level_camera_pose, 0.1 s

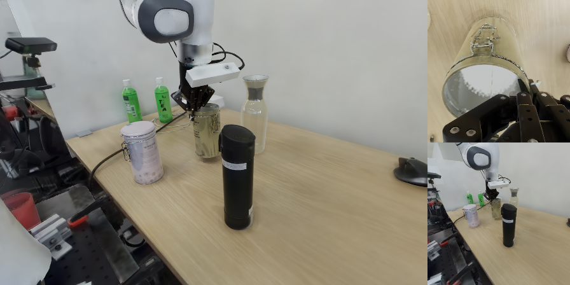R -76 230 629, -12 97 20, -85 0 -53, 5. Camera 396, -3 46 89, 100 6 0
R481557407488597520415500447005

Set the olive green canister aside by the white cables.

R479558410488597520415500447000
